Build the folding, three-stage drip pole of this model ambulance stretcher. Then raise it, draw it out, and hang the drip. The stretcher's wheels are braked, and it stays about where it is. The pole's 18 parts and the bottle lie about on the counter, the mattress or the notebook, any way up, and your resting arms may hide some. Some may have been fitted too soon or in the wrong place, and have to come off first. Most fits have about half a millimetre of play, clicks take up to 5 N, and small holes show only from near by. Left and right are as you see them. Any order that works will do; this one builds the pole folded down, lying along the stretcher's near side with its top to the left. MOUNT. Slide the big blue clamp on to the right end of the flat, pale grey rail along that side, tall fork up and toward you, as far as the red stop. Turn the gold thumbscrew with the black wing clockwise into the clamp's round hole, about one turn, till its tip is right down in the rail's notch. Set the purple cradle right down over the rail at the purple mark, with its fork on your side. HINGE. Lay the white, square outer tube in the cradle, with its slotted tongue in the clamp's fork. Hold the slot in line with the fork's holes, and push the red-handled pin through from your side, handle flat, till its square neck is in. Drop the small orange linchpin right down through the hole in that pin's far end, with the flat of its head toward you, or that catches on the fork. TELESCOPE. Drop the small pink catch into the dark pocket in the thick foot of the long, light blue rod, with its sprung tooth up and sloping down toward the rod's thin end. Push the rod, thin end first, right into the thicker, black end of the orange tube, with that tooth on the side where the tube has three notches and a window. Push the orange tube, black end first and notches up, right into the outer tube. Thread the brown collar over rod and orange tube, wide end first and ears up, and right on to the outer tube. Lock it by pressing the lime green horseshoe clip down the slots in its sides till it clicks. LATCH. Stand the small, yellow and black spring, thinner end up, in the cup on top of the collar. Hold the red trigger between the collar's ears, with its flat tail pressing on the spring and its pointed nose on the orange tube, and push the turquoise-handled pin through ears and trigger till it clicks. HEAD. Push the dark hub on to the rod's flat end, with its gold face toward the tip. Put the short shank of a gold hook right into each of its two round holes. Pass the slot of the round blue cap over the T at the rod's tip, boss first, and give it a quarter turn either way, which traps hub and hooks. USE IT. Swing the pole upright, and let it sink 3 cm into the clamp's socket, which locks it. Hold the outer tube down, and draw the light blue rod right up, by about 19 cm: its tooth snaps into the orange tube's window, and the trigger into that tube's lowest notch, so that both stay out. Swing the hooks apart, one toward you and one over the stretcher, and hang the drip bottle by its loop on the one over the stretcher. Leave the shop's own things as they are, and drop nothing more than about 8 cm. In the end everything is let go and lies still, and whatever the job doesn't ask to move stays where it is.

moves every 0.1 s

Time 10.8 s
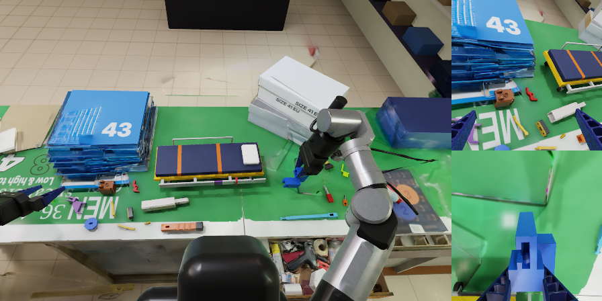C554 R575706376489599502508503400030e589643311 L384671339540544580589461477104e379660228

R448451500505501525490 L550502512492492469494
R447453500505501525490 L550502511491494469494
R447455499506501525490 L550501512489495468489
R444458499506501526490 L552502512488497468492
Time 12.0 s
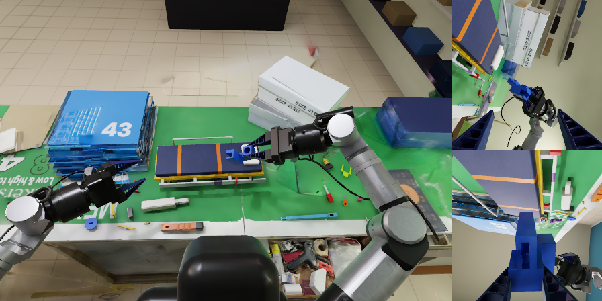C554 R524671374419557516495519402030e601642302 L447670355577514563487408537066e376656249

R501496501 L534498509487508486492
R500495501 L535498508487508488495
R500496500e500494498 L535499509486509489492
R500496500e500494498 L537498509485510489494
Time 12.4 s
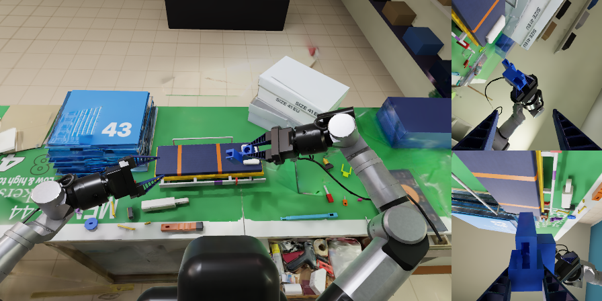C554 R524670374419556516495520402030e601642302 L459670358585511552477419555058e377659261

R502499501 L540498511483511491490e512528545
L543498511482513492492e517529548
L548496513481514493491
L551498514479514495495
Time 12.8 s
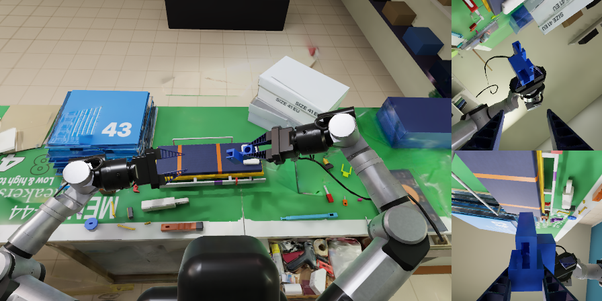C554 R524670374419557516495520402030e601641301 L480670363595512529482445581045e386669284

L553497514478514499500
L552498514478514502500
L544497513482511504500
L536499512486509506500
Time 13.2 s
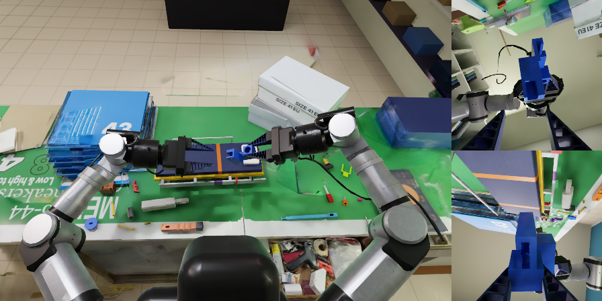C554 R524670374419557516495520402030e601641301 L500670367598520506500471596044e403667304

L525499510490506505500
L519499508493504504500
L508501505496501502500
L503499502
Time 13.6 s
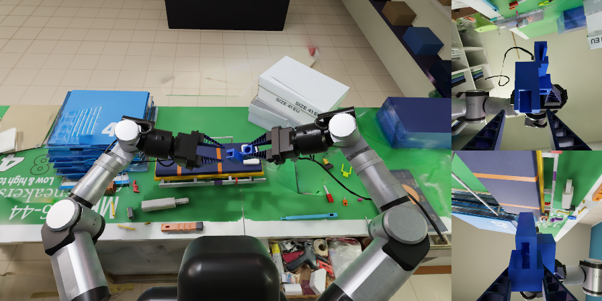C554 R524670374419557516495520402030e601641301 L506669369597525499506480598044e414664311

hold
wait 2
L506503501
L512505501
L513505500
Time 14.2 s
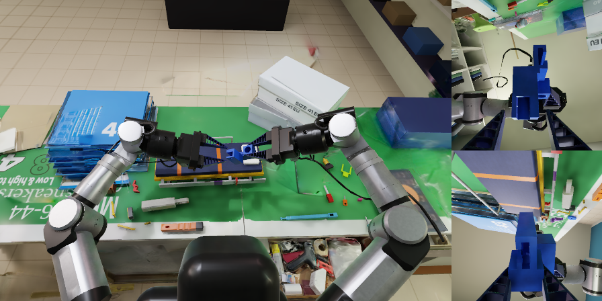C554 R524670374419557516495520402030e601641301 L509671370597524499505480598044e415664312

L510503500
L509502500
L508502499
L506502500
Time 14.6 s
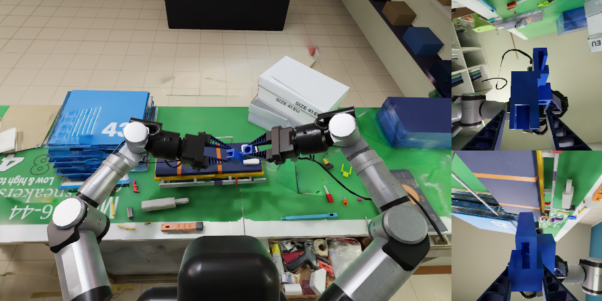C554 R524670374419557516495520402030e601641301 L512671370597524499506480598044e416665312

L506502499
L507502500
L507502500
L504501500
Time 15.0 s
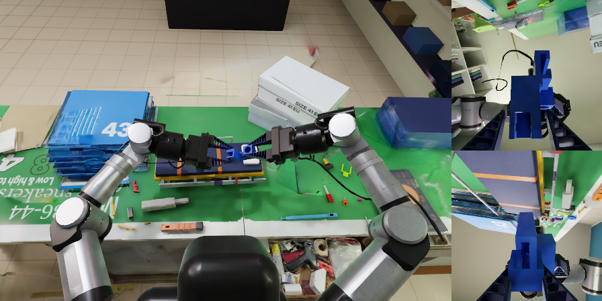C554 R524670374419557516495520402030e601641301 L514672370597524499506480598044e417665313

L501500500500499500460
L500500500500499500460
L500501499500500501471
L500501500500500500473
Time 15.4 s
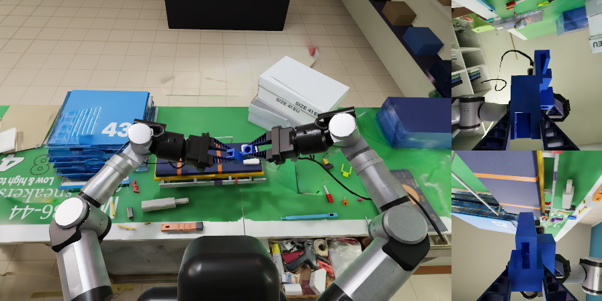C554 R524670374419557516495520402030e601641301 L515672370597524500505480598029e417665313

L500501500500500500473
L500500500500500500473
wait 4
R499500500500500500514
R499500500500500500509
R500500500500500500507
hold
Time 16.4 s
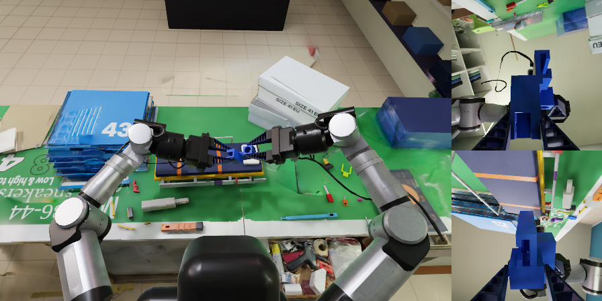C554 R524670374419557516495520402039e601641301 L515672370597525500505480598029e417665313

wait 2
R505496499
R509493498
R512490498
R512491498
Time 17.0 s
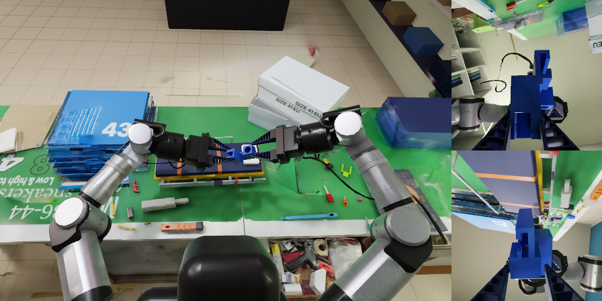C554 R528668373419557516495520402039e602640300 L515672370597525500505480598029e417665313

R509493499
R509493499
R510492498
R512491498
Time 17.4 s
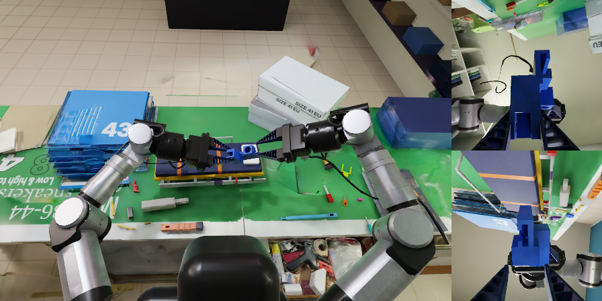C554 R532665372419557516495520402039e602640300 L515672370597525500505480598029e417665313

R512491498
R508493499
R504496500
hold
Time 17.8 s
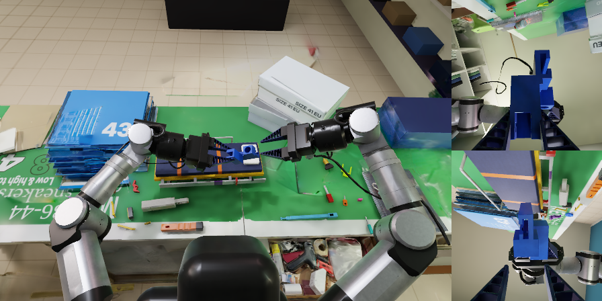C554 R534663372419557516494520402039e603639299 L515672370597525500505480598029e417665313

hold
hold
R508507493501497496500
R515516486501493492500
R526529476502488486500
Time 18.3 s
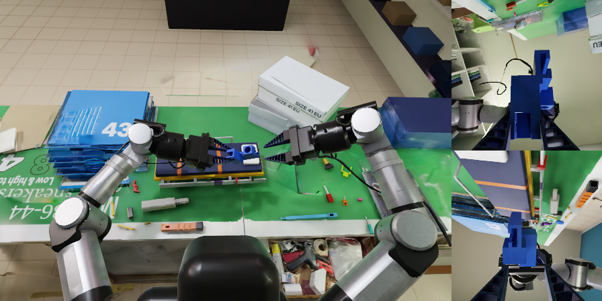C554 R539668367423563511504522403039e603639298 L515672370597525500505480598029e417665313

R533538468503485481500
R534538467503485481500 L511499500498499505490
R532536468503485482500 L521499500497497511490
R527531473502487485500 L540505498497496514490
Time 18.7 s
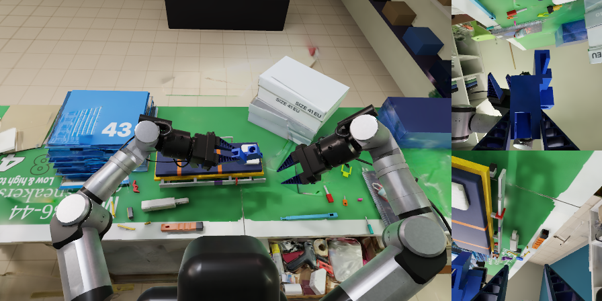C554 R552682355441581500530523407039e606638295 L520673371594534503503485599029e421660314

R522526477502489487500 L553514497496495515490
R516519483502492491500 L558525495496496515490
R512514487501494493500 L555528498496496515490
R506508493500497496500 L549536500496495515490
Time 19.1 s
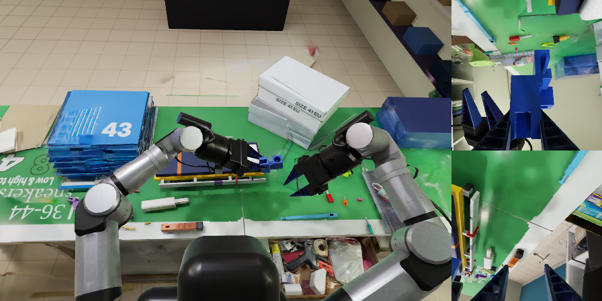C554 R558689349451587497542520412039e608638292 L543684369584554505499493600029e438653317

R501503497 L545537501497495514490
L532538500496496513490
L522536500496496513490
L508530503498495511490
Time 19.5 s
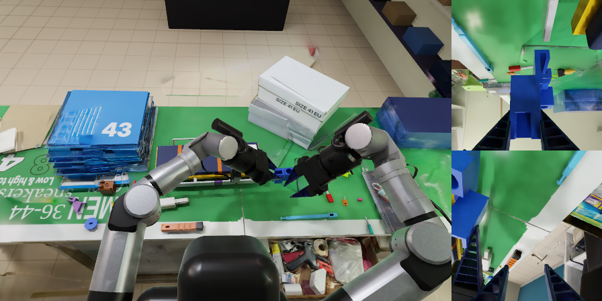C554 R558690348452588496543520412039e608638292 L556699368572569505493499600029e456653317

L500524501498496509490
L490514502499498505490
L487506499
L490501501
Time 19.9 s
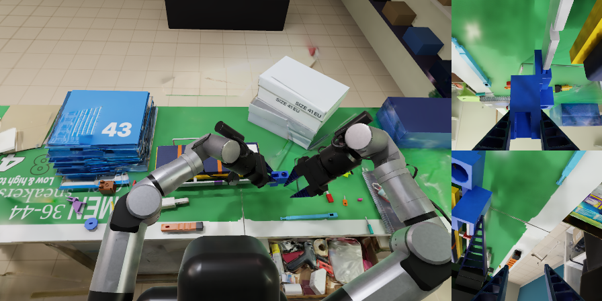C554 R558690348452588496543520412039e608638292 L552704369568573506491500600029e457652317

L498502499
hold
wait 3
L498500501
L497499501
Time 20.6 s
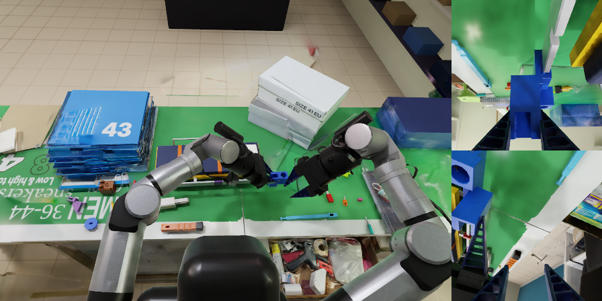C554 R558690348452588496543520412039e608638292 L552704369568573506491500600029e456652317

L497499501
hold
hold
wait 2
L499499499
